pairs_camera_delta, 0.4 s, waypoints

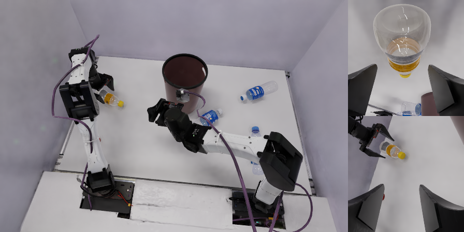R -72 -23 820, -44 -60 66, 76 15 64, 55. L -341 -107 1024, 0 52 85, 39 -79 48, 85. Camera 900, 2 -51 -86

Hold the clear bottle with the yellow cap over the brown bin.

R: position x=+0 y=+1 z=+1 rotation rx=-0.1 ry=+0.2 rz=-0.1 grip=-1 | L: position x=+1 y=+16 z=+29 rotation rx=-1.0 ry=+1.1 rz=-0.9 grip=+1
